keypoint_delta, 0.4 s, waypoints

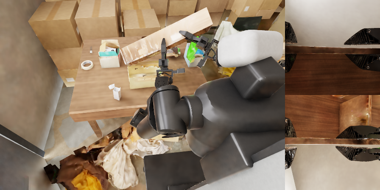R 229 478 845, -85 -20 48, -23 -69 -69, 11. L 131 522 835, -1 -70 72, 24 69 68, 10. Camera 1687, 0 79 62, 100 0 0

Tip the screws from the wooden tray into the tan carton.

R525552493494454468503474479 L521541495497463463507483472
